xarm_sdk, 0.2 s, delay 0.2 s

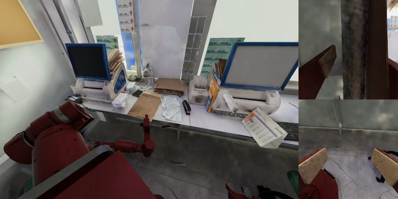R 500 -153 -87, 61 39 -69, 54 -84 1, 74. L 478 501 -18, 68 73 0, 0 0 100, 44. Base. Head 48 40. Camera 101 54 626, 54 58 -61, 71 -70 -4
right.set_servo_cartesian([499.9, -153.1, -87.0, 179.5, -46.1, 33.3])
right.set_gripper_position(847)
left.set_servo_cartesian([478.3, 501.2, -17.9, 90.2, -0.1, 137.2])
left.set_gripper_position(509)
base.move(0.0, 0.0, 0.0)
head.move(47.7, 40.1)

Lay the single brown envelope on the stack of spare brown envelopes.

right.set_servo_cartesian([499.9, -153.2, -87.0, 179.6, -46.2, 33.2])
left.set_servo_cartesian([472.1, 500.5, -17.2, 90.1, -0.2, 137.2])
left.set_gripper_position(461)
base.move(0.0, 0.0, -0.2)
head.move(47.8, 40.1)
